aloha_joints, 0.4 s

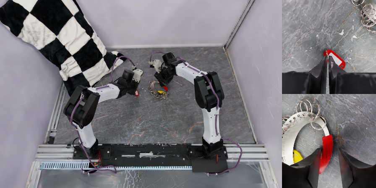R joints 22 125 92 -34 -14 -28, 430 -93 18, 26 39 -88, 81 -58 -2, 32. L joints -30 104 57 1 2 3, 377 84 30, 57 -37 -73, -54 -84 0, 2. Camera -167 14 956, 48 3 -88, 1 -100 -3
[-0.518, 1.823, 0.993, 0.014, 0.030, 0.044, 0.02, 0.393, 2.176, 1.613, -0.596, -0.251, -0.491, 0.37]

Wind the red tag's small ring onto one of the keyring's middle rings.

[-0.518, 1.823, 0.993, 0.014, 0.030, 0.044, 0.00, 0.403, 2.182, 1.615, -0.569, -0.244, -0.480, 0.37]
